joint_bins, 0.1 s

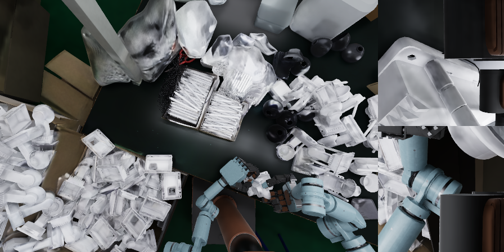R joints 149 -109 34 66 68 -127 -17, 271 -77 145, -1 97 -23, 77 15 62, 77, tips -72 -63 115, -98 -159 118, -68 -159 116, -14 -81 61, 5 -92 53. L joints -86 -111 -91 38 -121 -62 -61, 314 -53 65, -48 -66 -58, 85 -51 -12, 6, tips -74 89 93, -70 109 105, -42 103 94, -12 82 61, 8 92 54. Camera 499 264 1082, 7 0 -100, 1 -100 0

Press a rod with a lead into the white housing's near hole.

128 128 128 128 128 128 128 133 128 128 128 128 128 128 128 128 128 128 128 128 128 128 128 128 128 128 128 128 128 128 8 128 128 128 128 128 128 128 128 128 128 128 128 128 128 128
